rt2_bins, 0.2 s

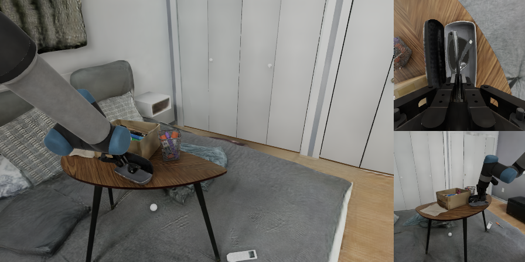R 634 -1 83, 37 -20 -91, -79 44 -42, 6. Camera -159 -383 566, 91 12 -40, 13 -99 -1

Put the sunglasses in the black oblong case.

0 127 127 128 127 127 130 255
